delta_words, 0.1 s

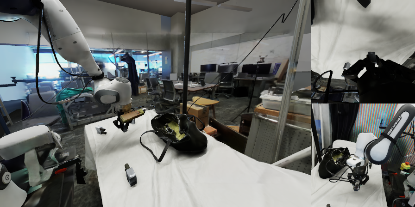R -222 371 646, -16 95 26, -75 6 -66, 27. Camera 435, -1 30 95, 100 4 0

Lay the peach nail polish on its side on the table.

R left 11 up 13 away 19 tipnear 10 ccw 2 tipright 13 close 27
